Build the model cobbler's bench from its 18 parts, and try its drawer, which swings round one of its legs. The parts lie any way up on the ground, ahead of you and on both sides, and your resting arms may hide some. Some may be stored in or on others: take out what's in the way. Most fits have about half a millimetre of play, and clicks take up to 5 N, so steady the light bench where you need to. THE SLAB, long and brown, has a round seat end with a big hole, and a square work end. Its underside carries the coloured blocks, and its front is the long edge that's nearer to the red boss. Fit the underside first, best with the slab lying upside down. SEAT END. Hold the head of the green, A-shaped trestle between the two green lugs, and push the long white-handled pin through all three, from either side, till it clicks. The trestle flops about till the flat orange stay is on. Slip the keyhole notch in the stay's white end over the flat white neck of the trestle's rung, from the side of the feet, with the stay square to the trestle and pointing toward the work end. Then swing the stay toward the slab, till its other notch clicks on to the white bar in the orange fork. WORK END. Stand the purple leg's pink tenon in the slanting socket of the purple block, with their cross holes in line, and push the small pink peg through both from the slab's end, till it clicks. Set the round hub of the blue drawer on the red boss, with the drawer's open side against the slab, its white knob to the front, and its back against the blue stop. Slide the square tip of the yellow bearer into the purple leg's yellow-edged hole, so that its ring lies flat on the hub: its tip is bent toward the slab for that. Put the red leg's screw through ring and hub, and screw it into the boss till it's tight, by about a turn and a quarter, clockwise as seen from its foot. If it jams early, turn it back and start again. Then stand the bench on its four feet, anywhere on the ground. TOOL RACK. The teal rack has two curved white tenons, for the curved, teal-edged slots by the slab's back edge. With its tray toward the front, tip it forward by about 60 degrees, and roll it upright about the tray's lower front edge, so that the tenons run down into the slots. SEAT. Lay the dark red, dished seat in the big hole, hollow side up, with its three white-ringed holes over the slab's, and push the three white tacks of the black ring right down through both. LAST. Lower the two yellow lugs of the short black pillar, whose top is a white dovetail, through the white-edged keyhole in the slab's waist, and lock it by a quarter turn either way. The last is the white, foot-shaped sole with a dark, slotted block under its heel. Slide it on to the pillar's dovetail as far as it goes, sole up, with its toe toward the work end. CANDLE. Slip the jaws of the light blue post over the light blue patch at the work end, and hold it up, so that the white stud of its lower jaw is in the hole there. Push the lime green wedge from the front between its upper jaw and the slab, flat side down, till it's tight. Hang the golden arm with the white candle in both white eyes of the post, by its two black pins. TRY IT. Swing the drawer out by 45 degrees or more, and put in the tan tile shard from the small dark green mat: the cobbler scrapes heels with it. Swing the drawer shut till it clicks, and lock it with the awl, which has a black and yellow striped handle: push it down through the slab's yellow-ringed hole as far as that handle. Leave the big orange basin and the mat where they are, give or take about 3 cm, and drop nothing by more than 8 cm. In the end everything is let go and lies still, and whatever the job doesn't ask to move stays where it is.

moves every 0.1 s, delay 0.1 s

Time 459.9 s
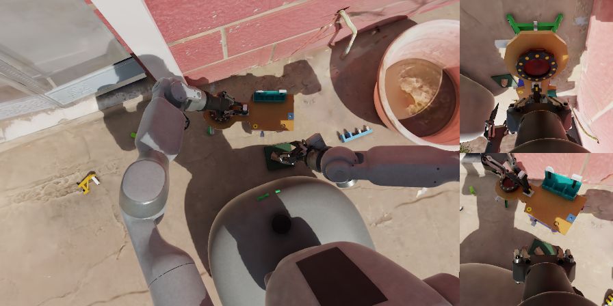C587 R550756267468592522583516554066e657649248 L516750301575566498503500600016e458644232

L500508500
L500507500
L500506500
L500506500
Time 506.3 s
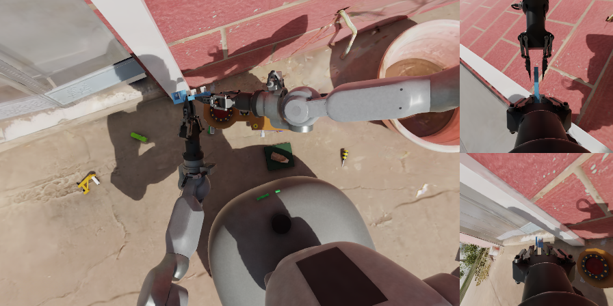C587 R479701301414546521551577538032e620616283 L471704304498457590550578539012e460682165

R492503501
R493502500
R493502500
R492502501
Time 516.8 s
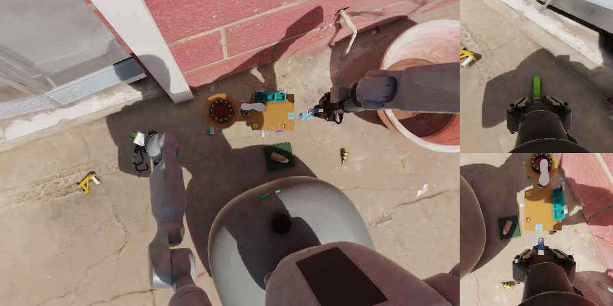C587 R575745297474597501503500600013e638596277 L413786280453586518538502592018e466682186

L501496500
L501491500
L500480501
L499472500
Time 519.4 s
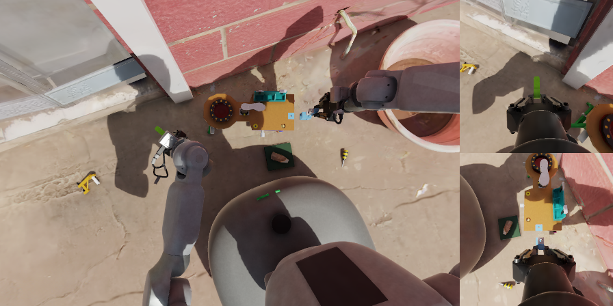C587 R575745297474597501503500600013e638596277 L447754278460587529562502578018e462683167

L521489501501506500490
L522490501501506500490
L527489499500507500490
L537487499500508500490
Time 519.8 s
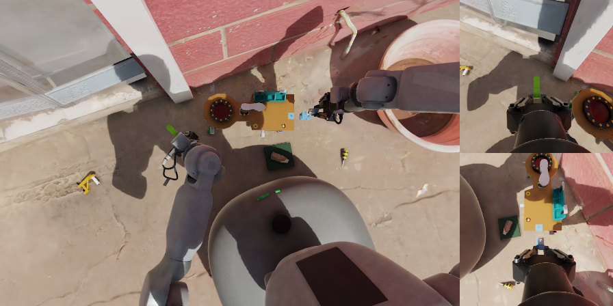C587 R575745297474597501503500600013e638596277 L457749278463587533569502572018e460682166

L524491500500505500490e493497504
L524493500500505499490e491496505
L525490501500507500490
L537488501501509500490
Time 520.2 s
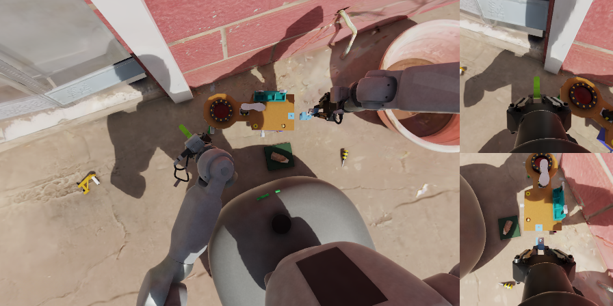C587 R575745297474597501503500600013e638596277 L468746277466587536575502566018e460682166

L524492501501505500490
L524494500500505500490e495498506
L529494499500507500490e494497508
L537491500500509499490
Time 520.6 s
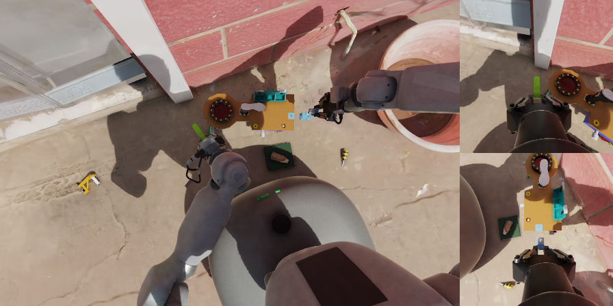C587 R575745297474597501503500600013e638596277 L480744277469587539580502559018e460682168

L522494500500506500490
L524494502501506500490
L529494501501507500490
L538494500500509499490e499499513
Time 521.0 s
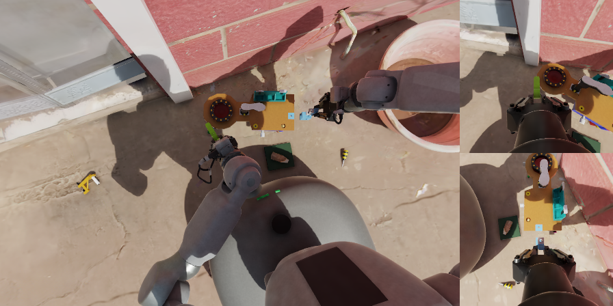C587 R575745297474597501503500600013e638596277 L491742276473587541586502551018e461682170

L523495500500505500490e494496513
L521496501501505500490
L529498500500507500490
L538497500500509500490
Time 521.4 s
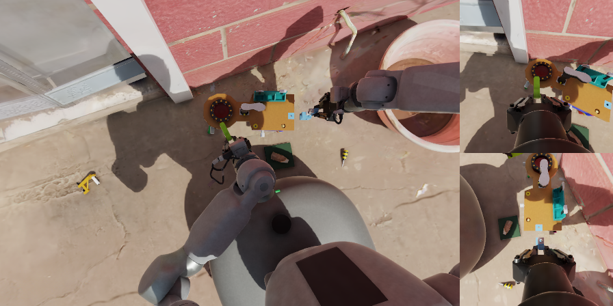C587 R575745297474597501503500600013e638596277 L503741275478587543590501543018e461682174

L523497501500506500490e500498512
L521500500500505500490e497497513
L527500501501507501490
L538501498500509500490
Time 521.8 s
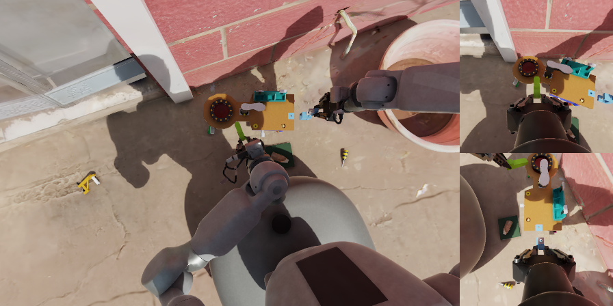C587 R575745297474597501503500600013e638596277 L516740275483587546594501533018e463682179

L523500499500505500490
L521501501500505500490e500497515
L528503501500507500490e500496520
L536503500500509500490
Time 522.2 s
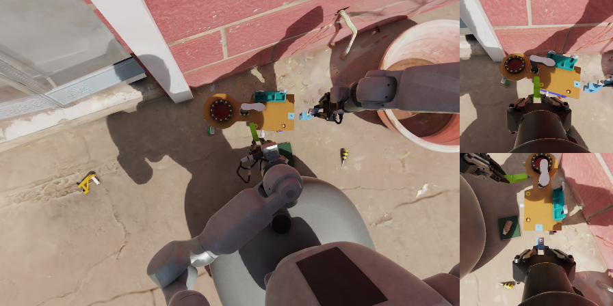C587 R575745297474597501503500600013e638596277 L528741275488587547597501524018e466683183

L522503499500505500490
L521504500500505500490
L528505501500507500490e505497519
L537506499500509500490e508496524
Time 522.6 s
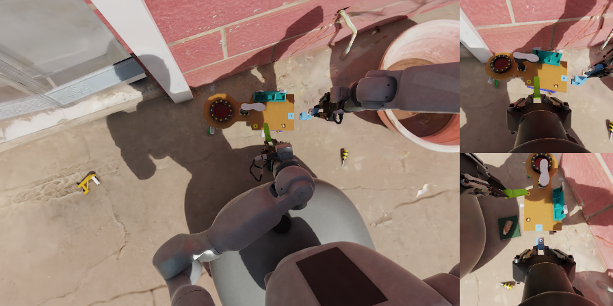C587 R575745297474597501503500600013e638596277 L537743274492588547599500517018e469683187

L520504501501505501490
L520506500500505500490
L524507501500506500490
L526507500500506500490e508496518
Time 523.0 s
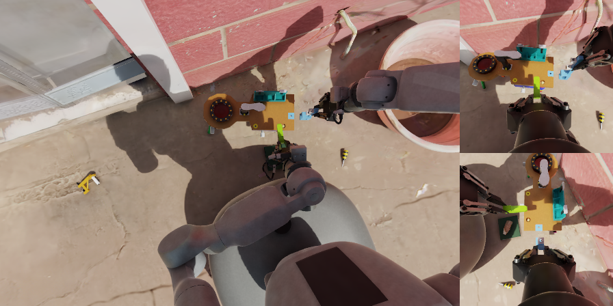C587 R575745297474597501503500600013e638596277 L548745273496588548600500508018e472682193

L519506500500505501490e504495518
L512503502501503501490
L509507500500502500490
L505509501
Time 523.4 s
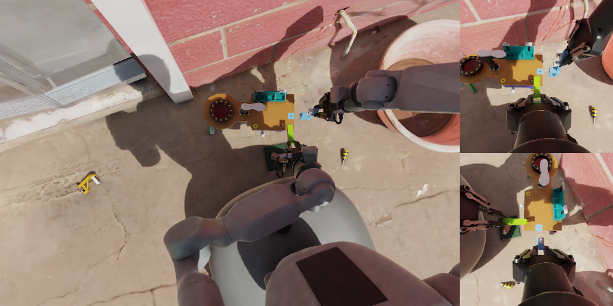C587 R575745297474597501503500600013e638596277 L556747273499587548600500501018e474681198

L503509501e499497507
L503507500500501500490e499496508
L503506501
L502507501
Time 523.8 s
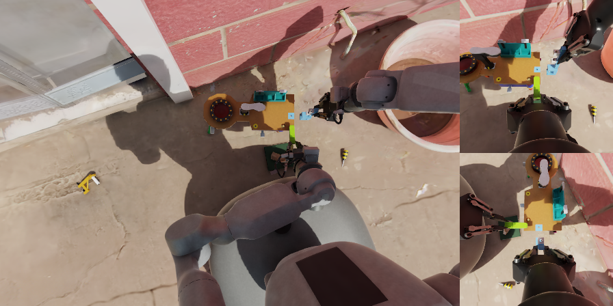C587 R575745297474597501503500600013e638596277 L558750273500588548600500500018e475680200

L502507501
L502505501500501500490
L501502500
hold
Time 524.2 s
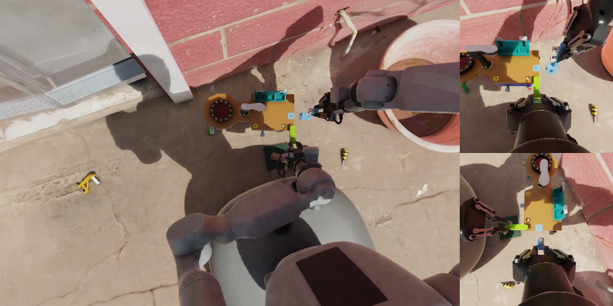C587 R575745297474597501503500600013e638596277 L559753273500588548600500499018e476681200

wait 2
R496500500500500501490
R493500499
R494500499
R495499499500500501490
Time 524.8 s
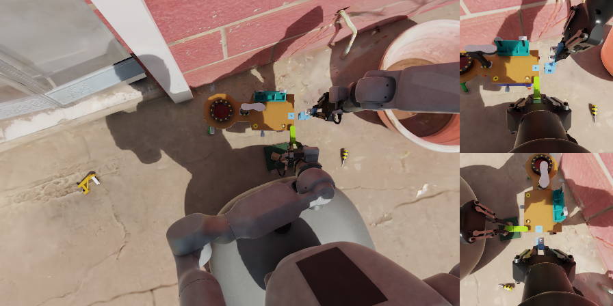C587 R573745297473596501503500600013e638596277 L559753273500588548600500499018e476680200

R494500499
R494500499
R494500499
R494500500
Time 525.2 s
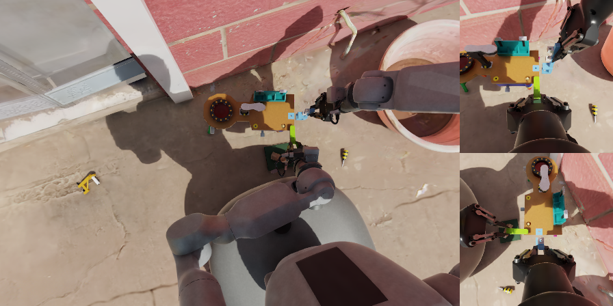C587 R571745297472596501503500600013e637596277 L559753273500588548600500499018e476680200

R494500500
R497500500
hold
hold
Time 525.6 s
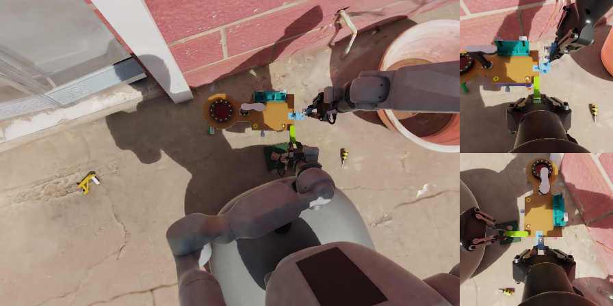C587 R569745297472596501503500600013e636596278 L559753273500588548600500499018e476680200

hold
R499501500
R497501500
R495500500
R496500500
R497501500
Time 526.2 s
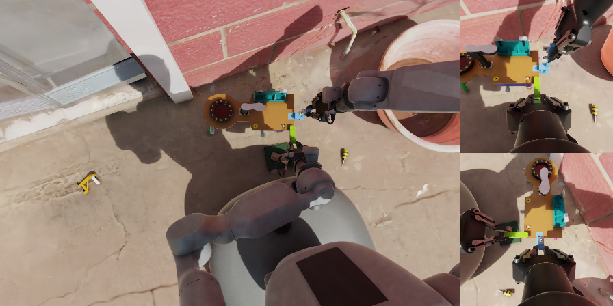C587 R568745297472596501503500600013e635597278 L559753273500588548600500499018e476680200

R497502500
R496501500
R496500500
R495500500
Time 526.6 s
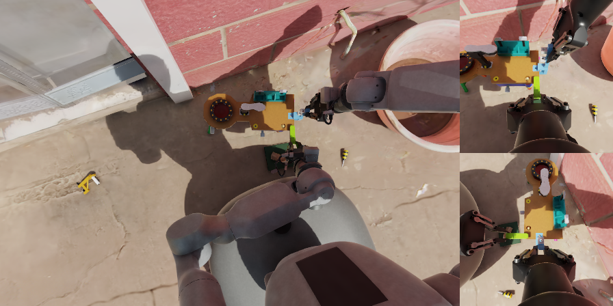C587 R567746297473596501503500600013e634597279 L559753273500588548600500499018e476680200

R495500500
R494500500
R493500501
R492500501
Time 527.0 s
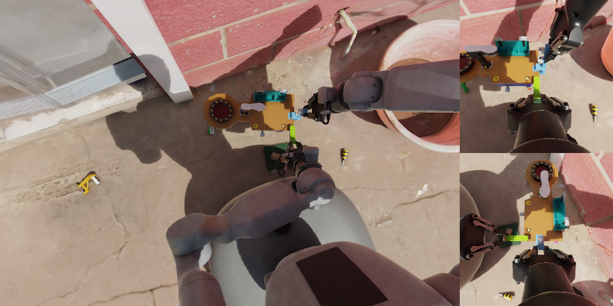C587 R565746297473596501503500600013e633598279 L559753273500588548600500499018e476680200

R492500501
R496500500
hold
hold
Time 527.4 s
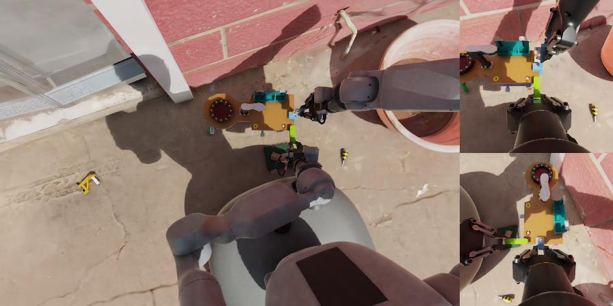C587 R563746297472596501503500600013e632598280 L559753273500588548600500499018e476680200

hold
R500499500
R499498500
R499497500
R499496499
R499496498
R499495499
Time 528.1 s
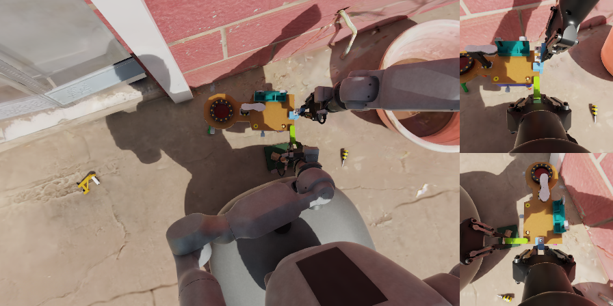C587 R563745297473596501503499600013e632598280 L559753273500588548600500499018e476680200

R499496500
R499498499
hold
hold
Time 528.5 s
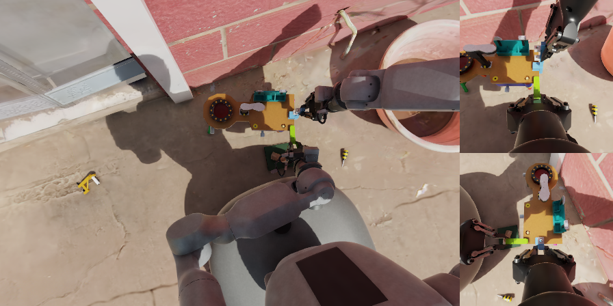C587 R563744297473596501503500600013e632597280 L559753273500588548600500499018e476680200

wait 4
R500501500
R500502501
R500503501
R500504501
R500504500
R499503500
R499502500
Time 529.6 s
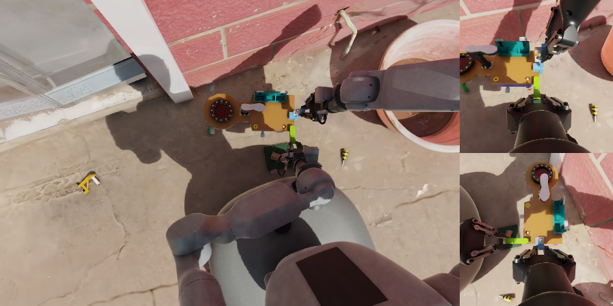C587 R564746297473596501503500600013e632598280 L559753273500588548600500499018e476680200

hold
hold
hold
hold
R499501500
hold
R499501499
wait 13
R501500497
R501500496
R501500497
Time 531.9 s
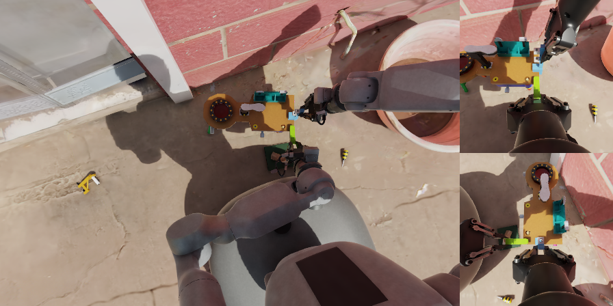C587 R563746297472596502503499600013e632598280 L559753273500588548600500499017e476680200

R501500497
R501500497
R501500497
R501500497
R501500497
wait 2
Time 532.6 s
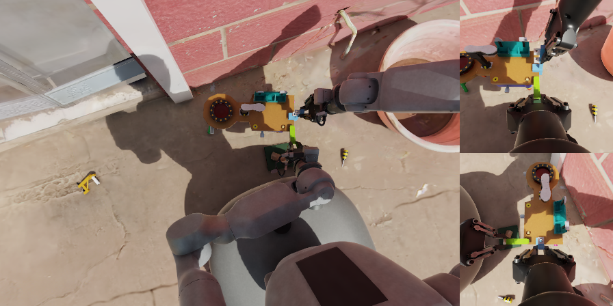C587 R563746296472596501503499600013e632598280 L559753273500588548600500499017e476680200

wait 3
R500499501
hold
R500497502
R500496502
R500496502
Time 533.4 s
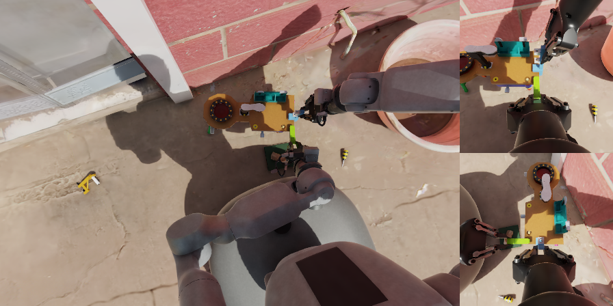C587 R563745296472596501503500600013e632598280 L559753273500588548600500499017e476680200

R500497501
R500498501
hold
hold
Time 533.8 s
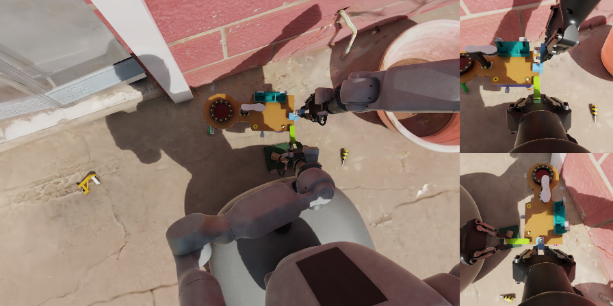C587 R563744296472596501503500600013e632597280 L559753273500588548600500499017e475680200

hold
L500502503501501500490
L500504506
L499503504
L499503505500501501490
L501502506
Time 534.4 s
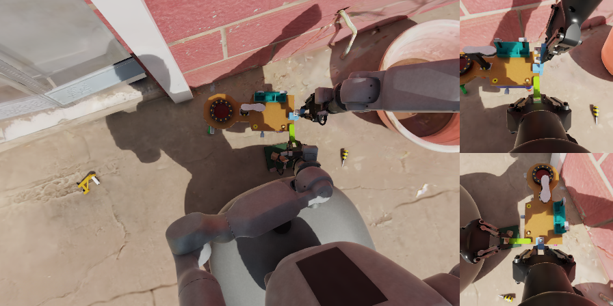C587 R563744296472596501503500600013e632597280 L558754274501587549600500498017e475680201

L501502505
L501501505e500496509
L501500507e500495511
L501500506
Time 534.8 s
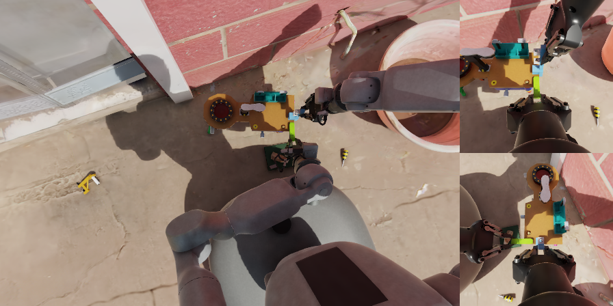C587 R563744296472596501503500600013e632597280 L558754277501587549600501497017e476679203

L502501501
L502501499
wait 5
L500500502
L500500504
L500500505
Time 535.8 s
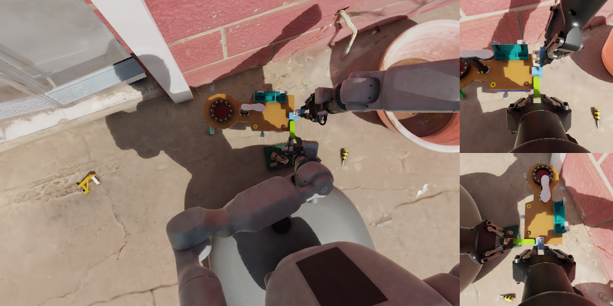C587 R563744296472596501503500600013e632597280 L559754278501587549600500497017e476679204

L500500505
L499500505
L499499505
L499499509
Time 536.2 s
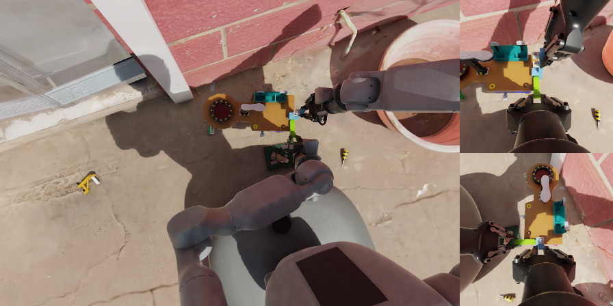C587 R563744296472596501503500600013e632597280 L559755279501587549600501497017e476678205

L500499513e501494512
L499500516e501493514
L499500515
L499500509
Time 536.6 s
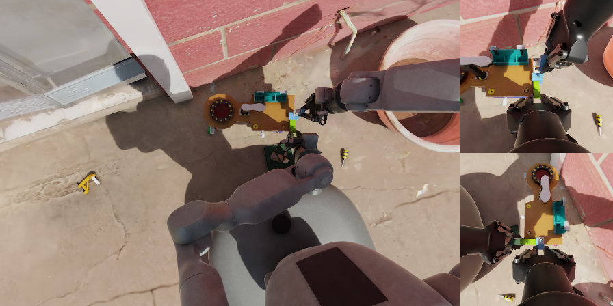C587 R563744296473596501503500600013e632597280 L559755284501587549600500497018e477676209

L499500507
L500500508
L500500507
L499500506
